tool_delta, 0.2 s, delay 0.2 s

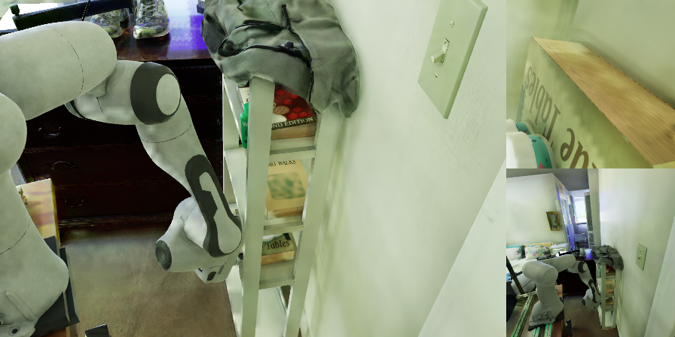R -20 974 779, 66 54 52, -41 84 -35, 59. Camera 622, 0 66 75, 100 0 0

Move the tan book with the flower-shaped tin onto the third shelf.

R501506492500500500501
